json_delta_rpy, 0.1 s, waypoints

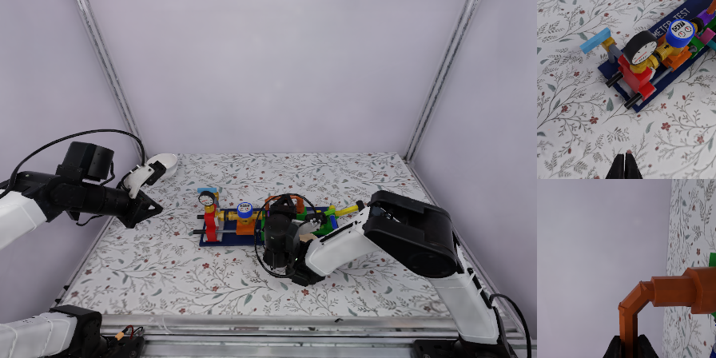R 336 -28 158, 99 -16 2, 2 1 -100, 11. L 255 292 206, 52 -43 -74, -64 -77 0, 0. Camera -173 6 660, 77 2 -64, 1 -100 -2

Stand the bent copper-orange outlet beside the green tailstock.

{"right": {"position": {"x": -6.9, "y": 1.0, "z": 2.9}, "rotation": {"roll": 0.9, "pitch": -0.6, "yaw": 12.6}, "grip": 0.00}, "left": {"position": {"x": 0.1, "y": 0.2, "z": 0.0}, "rotation": {"roll": -0.2, "pitch": 0.2, "yaw": -0.8}}}
